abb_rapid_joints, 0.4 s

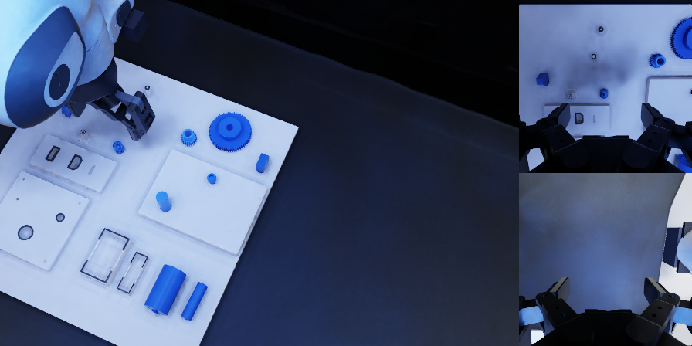R joints 0 -41 0 -154 0 111 44, 322 -254 298, -3 0 -100, -100 0 3, 85. L joints 12 9 -6 -141 2 150 -36, 480 300 94, 0 0 -100, -7 -100 0, 82. Camera 196 -13 787, 37 13 -92, 33 -94 0
T_ROB_R: MoveAbsJ [-0.1,-40.6,-0.4,-153.8,-0.2,111.4,44.4], vmax, fine, tool0;
T_ROB_R: g_MoveTo 84.9;
T_ROB_L: MoveAbsJ [12.3,8.6,-6.1,-140.9,2.0,149.6,-36.2], vmax, fine, tool0;
T_ROB_L: g_MoveTo 81.7;

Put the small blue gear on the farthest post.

T_ROB_L: MoveAbsJ [12.3,12.8,-5.7,-140.6,2.3,153.1,-36.1], vmax, fine, tool0;
T_ROB_L: g_MoveTo 29.9;
